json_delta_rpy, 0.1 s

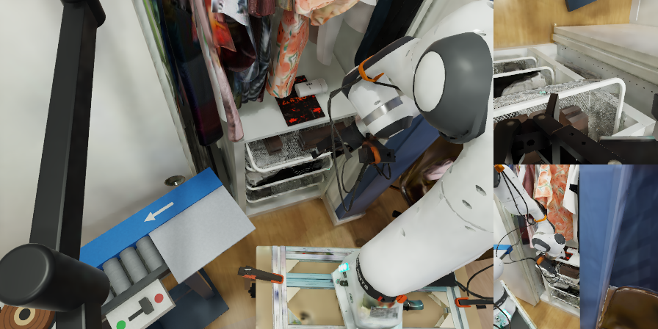R 97 -348 67, 54 7 -84, 79 29 54, 89. Camera 322 146 968, 1 -45 -89, -100 -2 0

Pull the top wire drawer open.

{"arm": {"position": {"x": 6.0, "y": -5.5, "z": -6.7}, "rotation": {"roll": -1.6, "pitch": 0.1, "yaw": 0.0}}}
